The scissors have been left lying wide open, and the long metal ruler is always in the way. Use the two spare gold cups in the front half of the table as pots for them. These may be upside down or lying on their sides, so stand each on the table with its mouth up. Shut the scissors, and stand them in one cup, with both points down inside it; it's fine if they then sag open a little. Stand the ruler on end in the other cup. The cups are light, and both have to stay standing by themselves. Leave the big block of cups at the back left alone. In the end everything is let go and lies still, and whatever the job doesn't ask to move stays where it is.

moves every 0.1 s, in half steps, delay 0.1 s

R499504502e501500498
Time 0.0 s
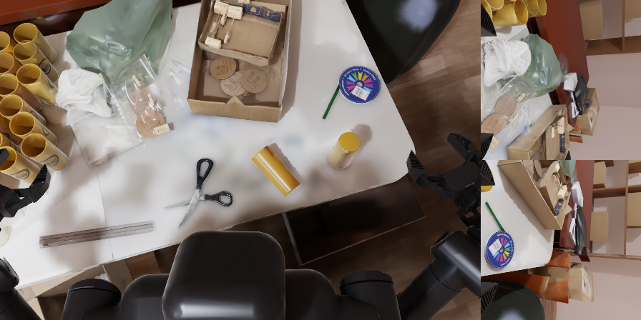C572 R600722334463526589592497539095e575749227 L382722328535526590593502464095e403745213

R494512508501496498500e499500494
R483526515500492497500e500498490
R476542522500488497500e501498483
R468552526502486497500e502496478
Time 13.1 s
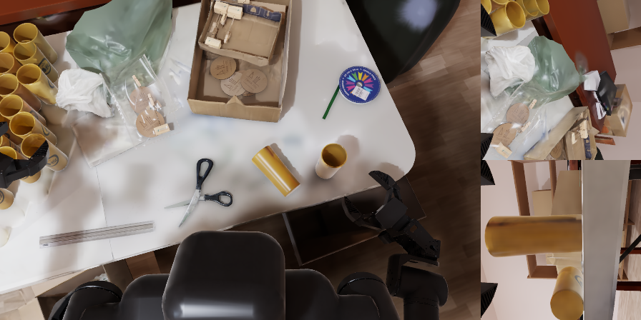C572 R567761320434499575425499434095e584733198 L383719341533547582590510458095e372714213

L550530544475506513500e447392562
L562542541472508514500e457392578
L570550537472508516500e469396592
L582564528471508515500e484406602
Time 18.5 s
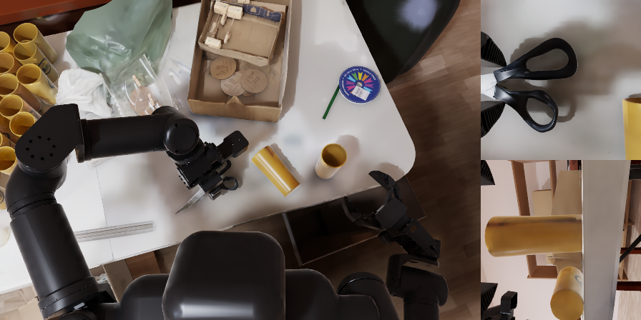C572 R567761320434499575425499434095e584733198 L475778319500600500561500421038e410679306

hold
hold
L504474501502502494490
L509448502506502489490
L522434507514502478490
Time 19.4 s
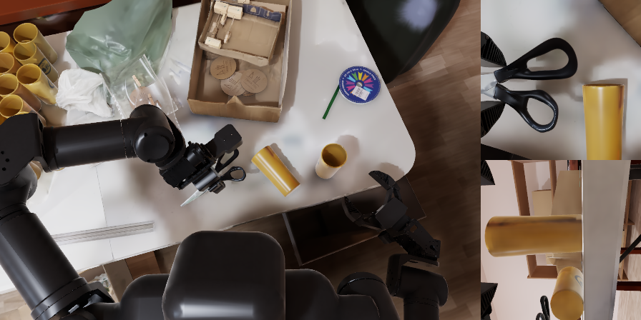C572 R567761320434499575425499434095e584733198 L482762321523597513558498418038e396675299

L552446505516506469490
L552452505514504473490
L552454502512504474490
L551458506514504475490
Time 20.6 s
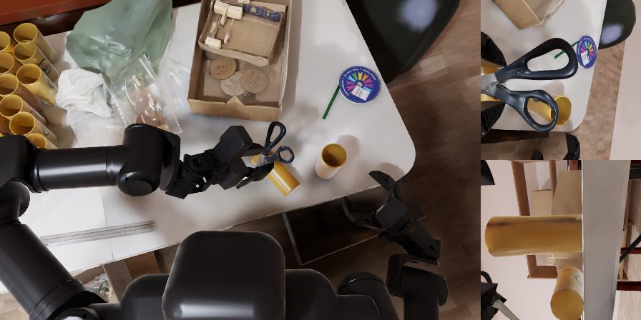C572 R567761320434499575425499434095e584733198 L514735326570563535548495412038e389684294

L558468504513504477490
L559472502511506476490
L562472502511506476490
L559474508511504476490
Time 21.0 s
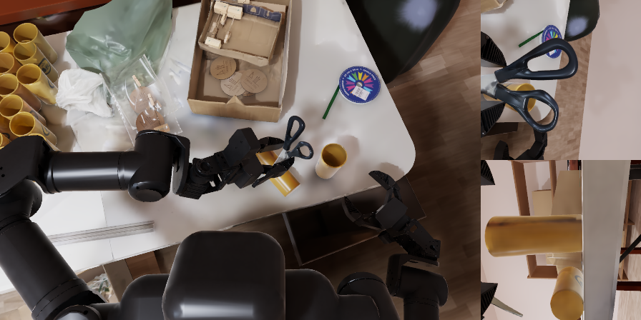C572 R567761320434499575425499434095e584733198 L526729327580547537544496410038e393690296

L561476507511504476490
L559482508511504476490
L561482507512504474490
L561486507512504474490
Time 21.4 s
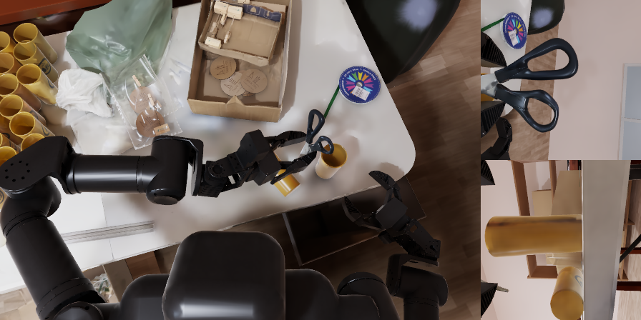C572 R567761320434499575425499434095e584733198 L537723329587530538541497409038e398696298

L558488504512504474490
L535496504508502483490
L529502505505502486490
L532496507508502486490
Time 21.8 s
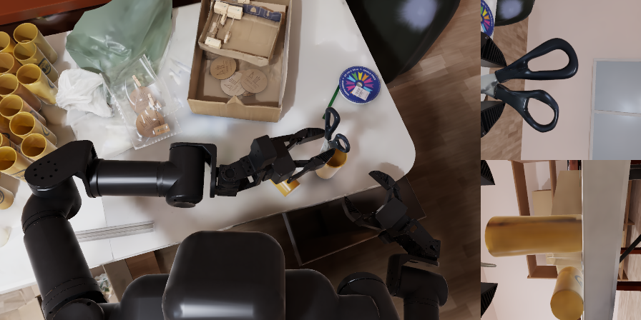C572 R567761320434499575425499434095e584733198 L548719330592510538538499408037e406706299

L533500503505502486490
L526498502504502488490
L516500502503502492490
L513502503
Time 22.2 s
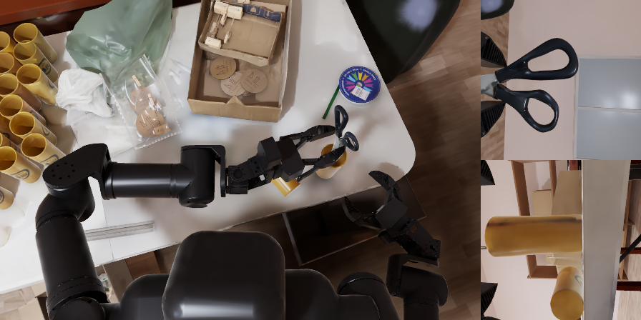C572 R567761320434499575425499434095e584733198 L553718331593501537537499407037e411711299

L513502503501500498490
L513500500
L512500501502500497490
L512500501
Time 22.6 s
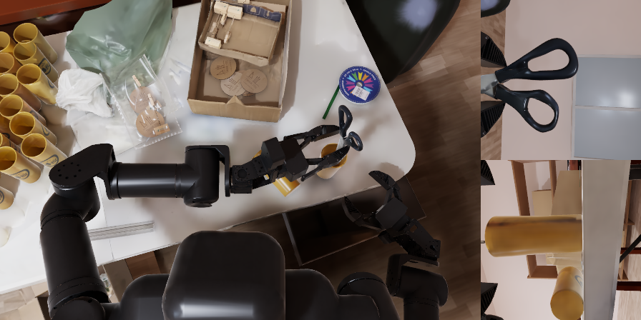C572 R567761320434499575425499434095e584733198 L556718332593498537537500407037e414712299

L512502501
L512500501501502498490
L507500501
hold
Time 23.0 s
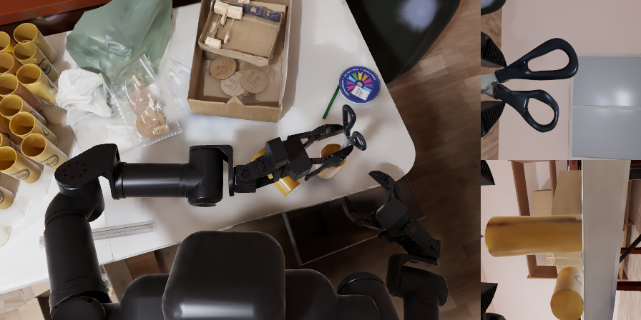C572 R567761320434499575425499434095e584733198 L558718332593497536536500407037e416713300

hold
hold
L498516499
L497532498
L497554498
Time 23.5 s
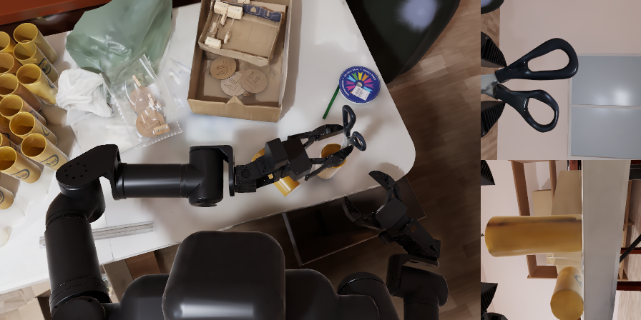C572 R567761320434499575425499434095e584733198 L558719332593496536536501407037e416714299

L498564499
L500570500
L500566500
L500542500
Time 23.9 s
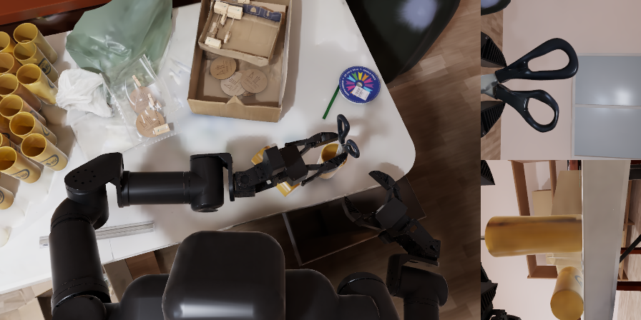C572 R567761320434499575425499434095e584733198 L557731332593496536536501407037e417719297

L500534500
L500532500
L500538500
L501530498
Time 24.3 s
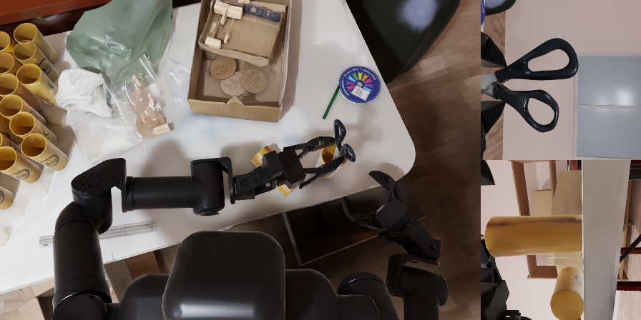C572 R567761320434499575425499434095e584733198 L557738332593496536536501407037e418722295

L501518498
L501514498
L500512500
L500514500
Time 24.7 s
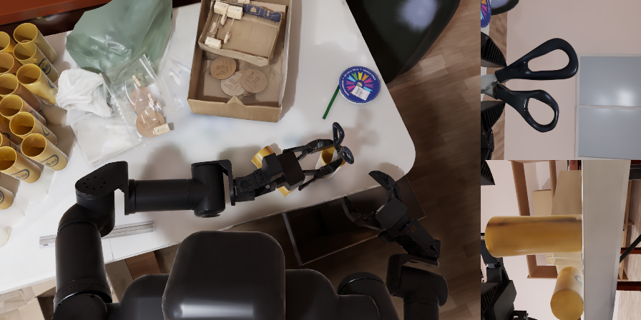C572 R567761320434499575425499434095e584733198 L557742332593497536536500407037e419724294

L500514500
L501512498
L501512498
L500510497
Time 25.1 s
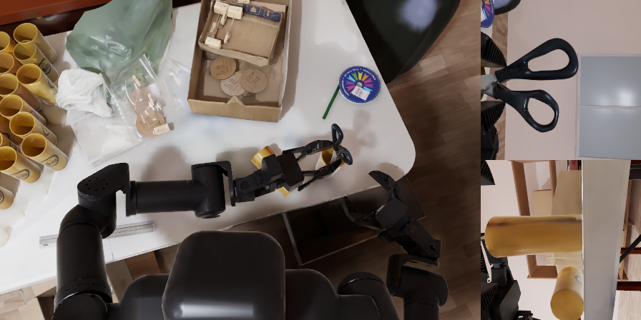C572 R567761320434499575425499434095e584733198 L557744332593497536536500407037e420725293

L500506497e500512490
Le501510493
hold
hold
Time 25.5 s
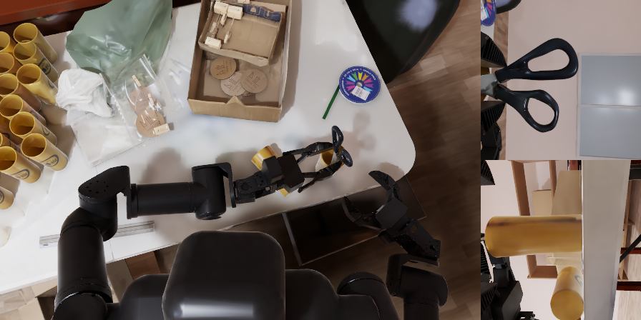C572 R567761320434499575425499434095e584733198 L557745331593497536536500407037e420727292

L504500505498498499514
L508498506498498499511
L511498506500500500520
L509500505500500500514
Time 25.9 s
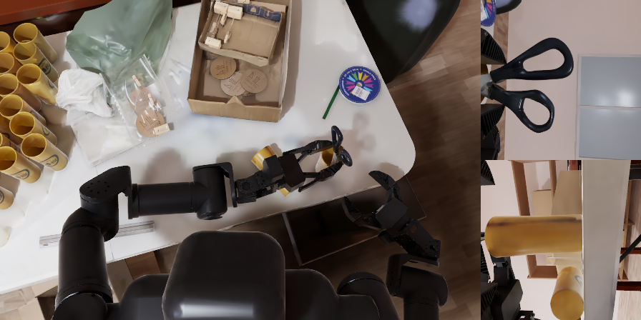C572 R567761320434499575425499434095e584733198 L558745332593497536536500407044e421727292

L509500505500500500520
L510500503500500500515
L512500504500500500521
L512500504500500500515
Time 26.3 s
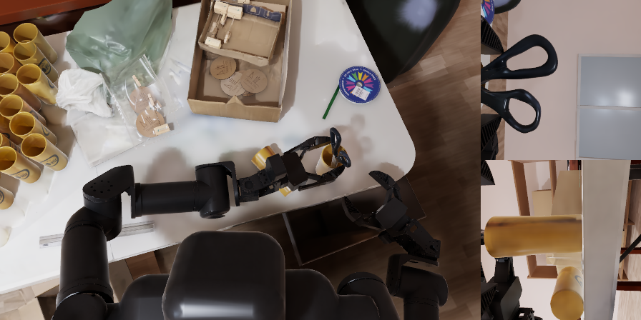C572 R567761320434499575425499434095e584733198 L560745333593497536536500407067e423727292

L512502504500500500518
L512504504500500500512
L508510503500500500512
L504514501500500500508
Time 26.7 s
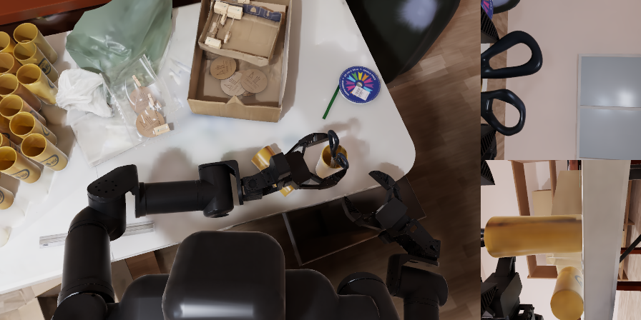C572 R567761320434499575425499434095e584733198 L562745333593497536536500407085e425727292

L501528498500500500506
L502536497
L501544498
L501540498
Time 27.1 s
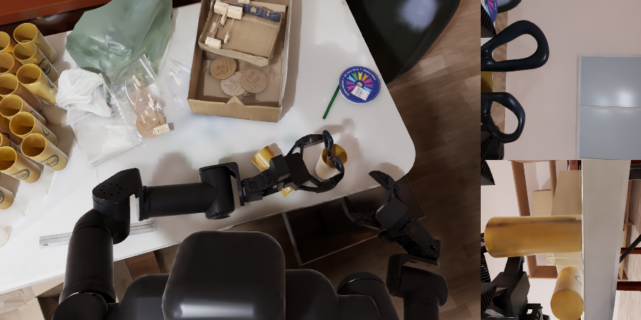C572 R567761320434499575425499434095e584733198 L562750334593496536537500407093e426730291

L489528494e493518482
L477518487e478514483
L460508487
L453504482
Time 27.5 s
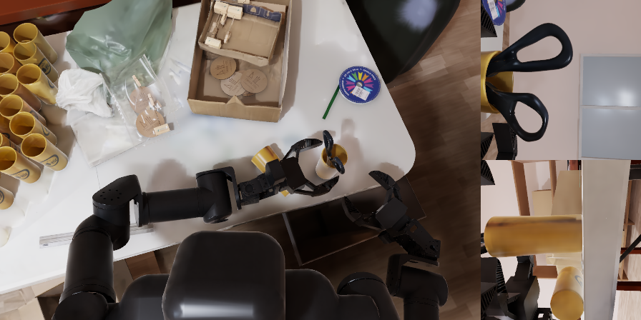C572 R567761320434499575425499434095e584733198 L559755332593496536536500407094e425732288

L450502479
L454500477
L471500485
L476498489
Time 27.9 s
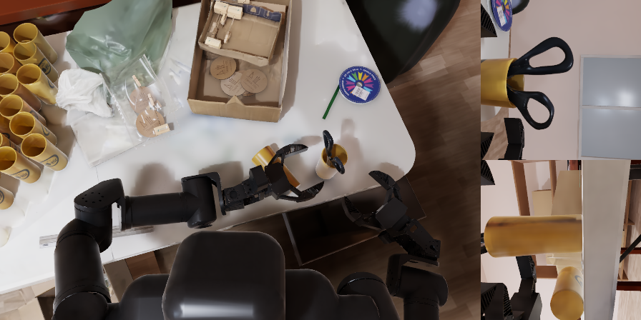C572 R567761320434499575425499434095e584733198 L550755329593496537537500407094e416732286

L476498489
L475500490
L480498490
L488498493
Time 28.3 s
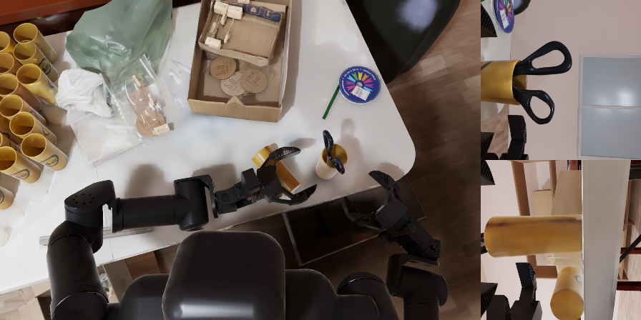C572 R567761320434499575425499434095e584733198 L546754327593496536536500407094e412731285

L489500494
L491500495
L488502496
L491500495
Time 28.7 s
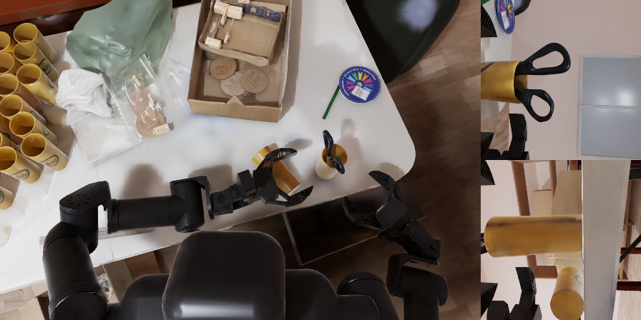C572 R567761320434499575425499434095e584733198 L543754326593496536536500407094e409730285

L490500497
L491500495
L492502497
L497502498
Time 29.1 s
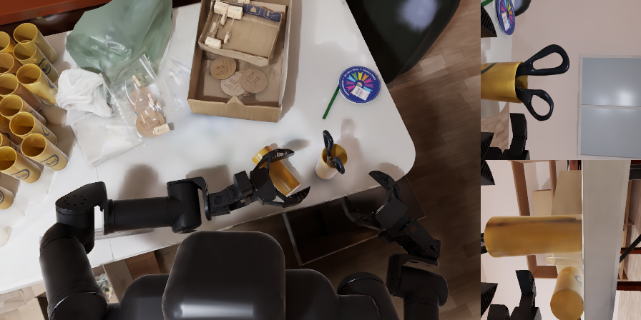C572 R567761320434499575425499434095e584733198 L541753326593496536536500407094e407729284

hold
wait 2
L490506503502506507500
L484510508503512512500
L478508516504520521500
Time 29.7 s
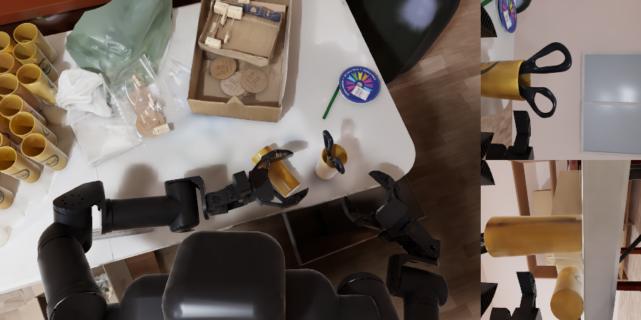C572 R567761320434499575425499434095e584733198 L540754325594499533533502406094e406728285

L479506514506526525500
L475502519510526526500
L475506516509526527500
L472506516508528526500
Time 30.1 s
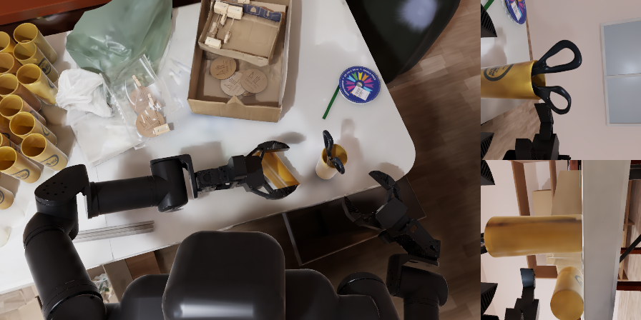C572 R567761320434499575425499434095e584733198 L535757327598515516515510402094e401718290

L473504519508528526500
L470508525509524527500
L472508524509524527500
L473508519508526526500
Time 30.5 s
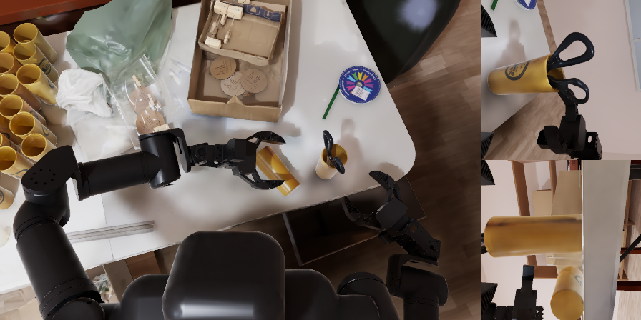C572 R567761320434499575425499434095e584733198 L530758330594533498492516402094e401707296

L474508520508528526500
L473510522509526527500
L473508522509526527500
L475510519508526529500
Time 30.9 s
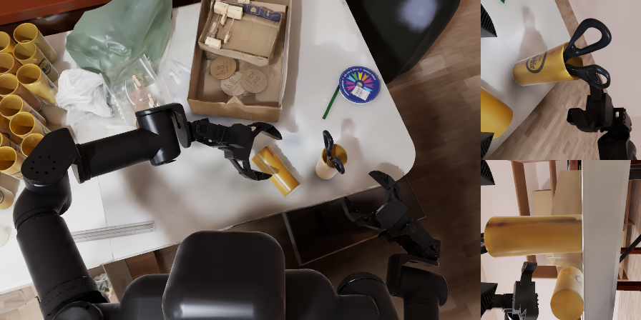C572 R567761320434499575425499434095e584733198 L524760332584551481469517406094e405699301

L477510520509526527500
L479510517508528526500
L481512515508526526500
L485512513508526526500
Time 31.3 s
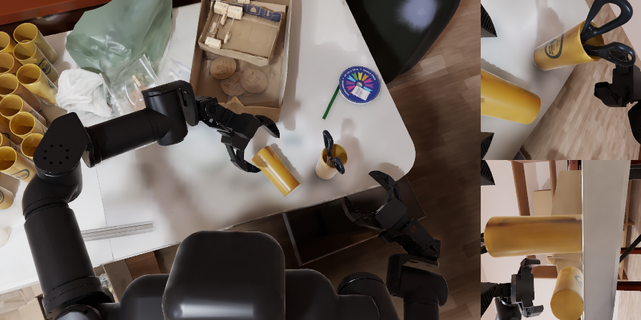C572 R567761320434499575425499434095e584733198 L519763335570565470450514414094e411694305

L487510510508526526500
L493506509505516516500
L495506506505514514500
L492512504504518518500
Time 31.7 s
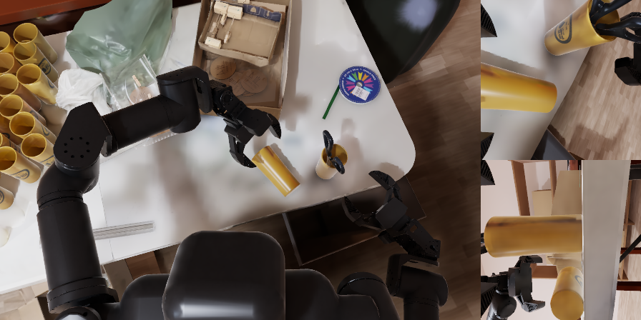C572 R567761320434499575425499434095e584733198 L516765336551577463434507425094e422690308

L499506502505518516500
L500506503504512511500
L499510502503508510500
L501512498503508510500
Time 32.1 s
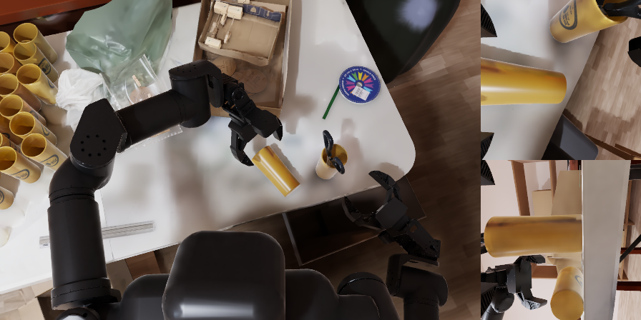C572 R567761320434499575425499434095e584733198 L515767336539583460426502433094e428688309

L501508498502508507500
hold
Le498510499
Le498510499
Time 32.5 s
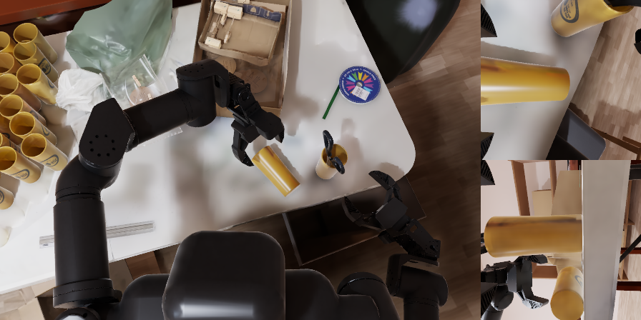C572 R567761320434499575425499434095e584733198 L515768336534585460423500436094e431689310

hold
hold
hold
hold
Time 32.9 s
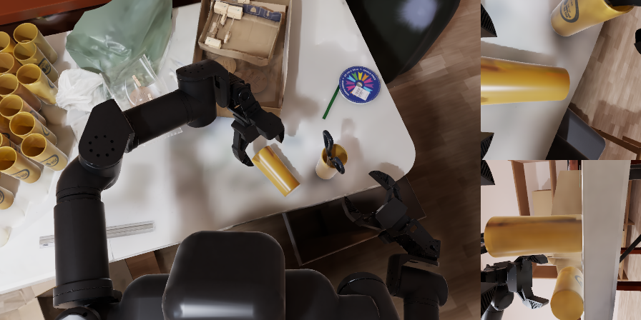C572 R567761320434499575425499434095e584733198 L515768336534585459423500436094e431690309

L504514498
L506528495
L514544488500502500500
L516554482500504500500
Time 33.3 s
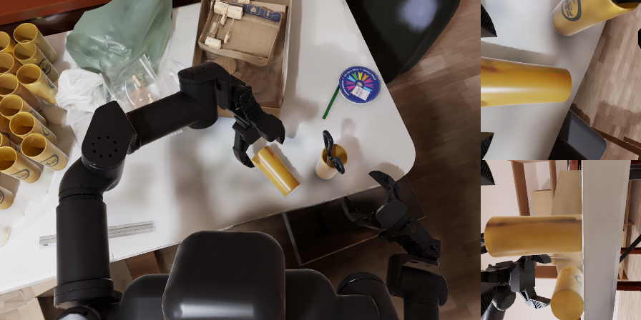C572 R567761320434499575425499434095e584733198 L516771336534585460423501436094e433692309

L517554478
L515546481499502502500
L510528487
L506516492500502500486e502526494
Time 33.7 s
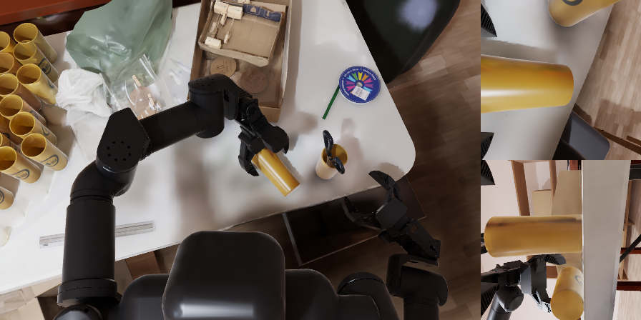C572 R567761320434499575425499434095e584733198 L519780332533585459422500437094e437697308

L504512495500500500486e498524493
L505506496498498499460
L500502500500500500460
L500498500500500500460
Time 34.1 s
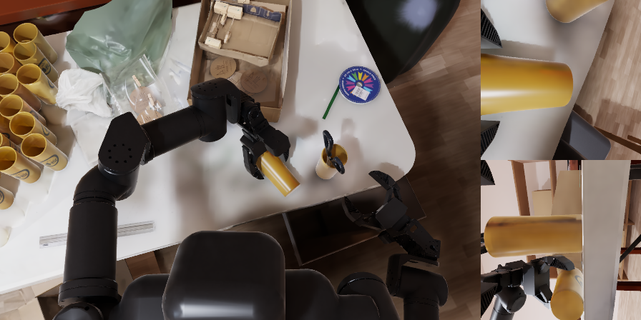C572 R567761320434499575425499434095e584733198 L520782331533585459422500438068e437700307

L500498500500500500460
L500492500500500500460
L499484502500500500460e490504500
L499466502e484496501
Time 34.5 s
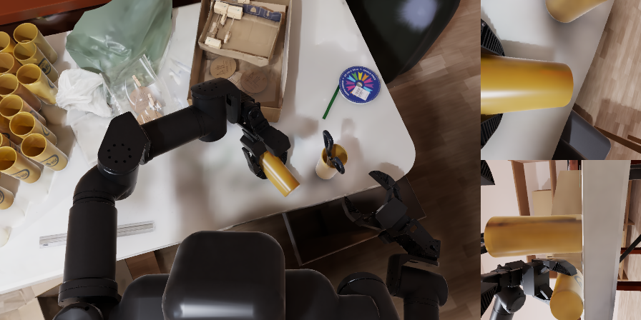C572 R567761320434499575425499434095e584733198 L520782331532585459422500438058e437700308

L504454498498500499506
L503468500
L502486501
hold
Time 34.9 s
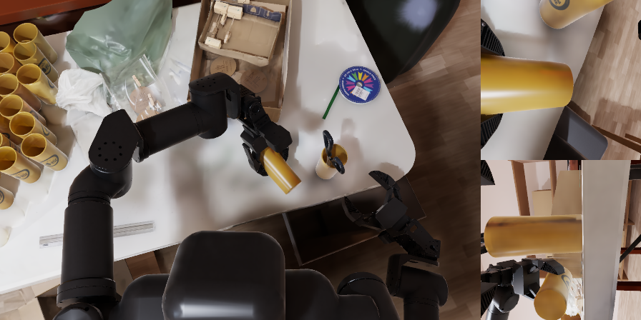C572 R567761320434499575425499434095e584733198 L520775331533585458421500438058e434698308

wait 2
L499490502508504499500
L498480503516510499500
L496476505523516500500
L498480503530520500500
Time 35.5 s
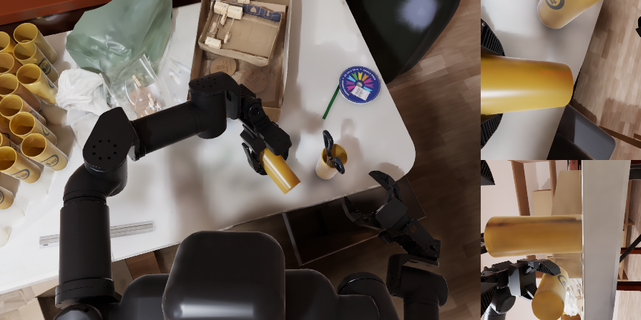C572 R567761320434499575425499434095e584733198 L520773332531588463419505442059e432695309

L496482502533520500500
L496482502531522499500
L493482502531522499500
L495482504533522500500
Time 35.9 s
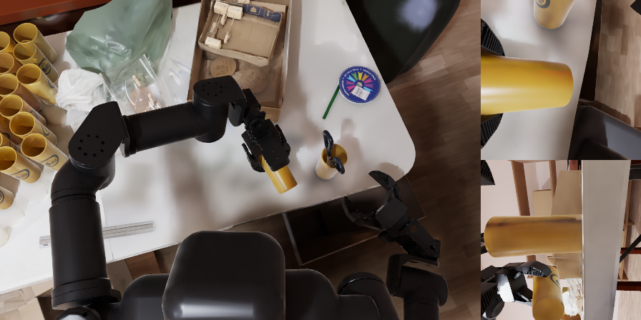C572 R567761320434499575425499434095e584733198 L519770333527594480411516457059e428688309

L495482504532520502500e480480500
L496484502530520500500e480484497
L497484500531522499500
L496484502531522499500
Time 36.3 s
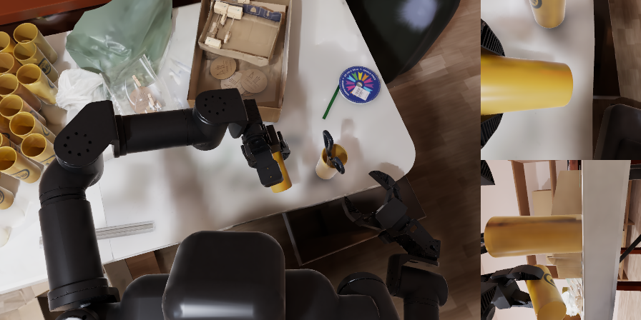C572 R567761320434499575425499434095e584733198 L518766334525597498406524475059e424683309

L495486504530522500500
L495488504532520502500
L496490502533520500500
L494492501531522499500
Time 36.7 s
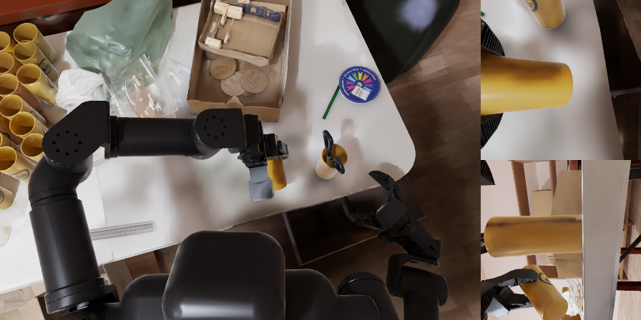C572 R567761320434499575425499434095e584733198 L517763335526595517404527496059e421678309

L493492502530522500500
L493492502530520500500
L494494501530520500500
L494498501530522500500
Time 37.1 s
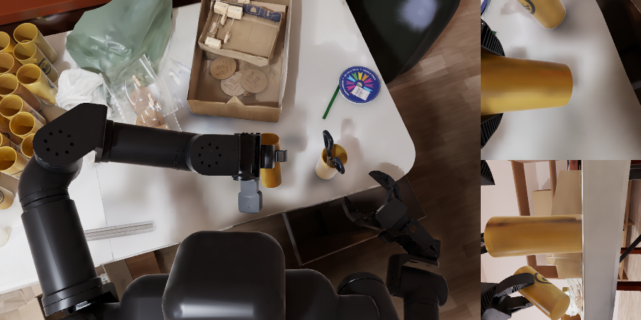C572 R567761320434499575425499434095e584733198 L516761337530589534405526516059e418675308

L496500499530522500500
L494500501530520500500
L496502499530520500500
L494504501530520500500
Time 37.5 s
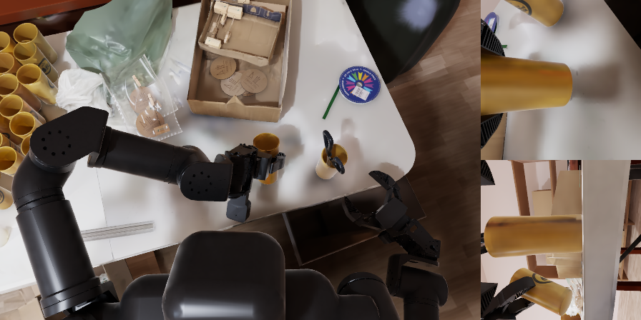C572 R567761320434499575425499434095e584733198 L516761337536581547408521534059e416673307

L494508498530522500500
L496510499530520500500
L494514498530520500500
L495516496529520502500
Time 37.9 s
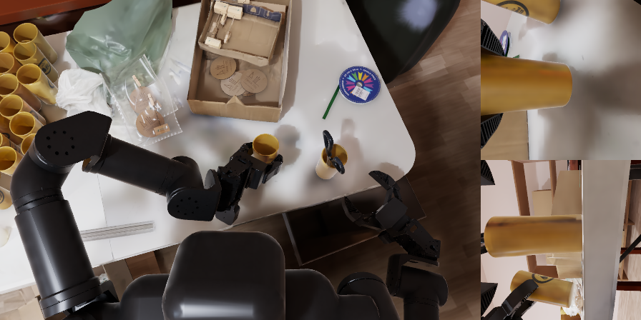C572 R567761320434499575425499434095e584733198 L516761339545566560416510553059e415674307

L496516495516512502500
L499514494507506501500e493520499
L501510498507506501500e493524499
L497512500507504501500
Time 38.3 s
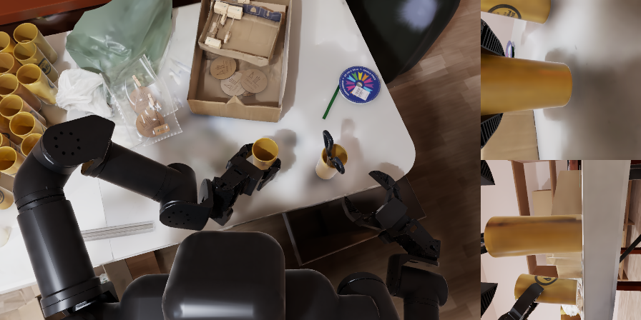C572 R567761320434499575425499434095e584733198 L515763338550560563421503561059e415677307

L499510502508504499500
L497510500
L497508500
hold
